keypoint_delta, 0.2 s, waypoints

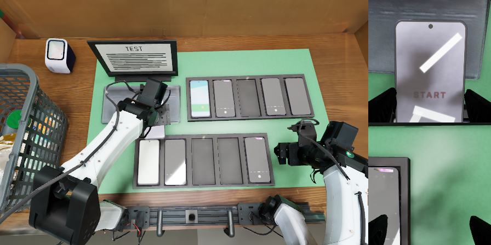R 359 697 144, -1 94 33, 100 0 3, 88. L -108 697 267, -3 94 35, 100 1 6, 75. Camera 791, 0 94 33, 100 0 0

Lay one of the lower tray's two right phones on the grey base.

R490501498496501500505500499 L472509530493500491515501500
